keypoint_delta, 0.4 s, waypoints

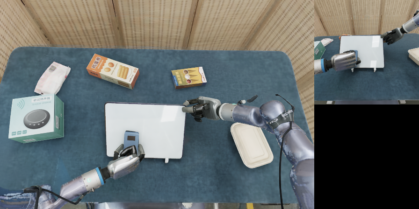R 110 696 260, -99 -10 11, 0 77 63, 5, tips -20 100 105, -40 110 134, -45 75 99, -54 73 77, -71 74 70. L -85 771 133, 1 65 76, 100 1 -2, 54, tips -1 92 122, 13 138 150, 23 79 88, 35 78 70, 53 83 64. Camera 847, 2 93 37, 100 -2 0

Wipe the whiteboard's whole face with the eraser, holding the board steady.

R499500499501504503501496497t500500500i500500500 L514461540491501498511500499t500500500i500500500
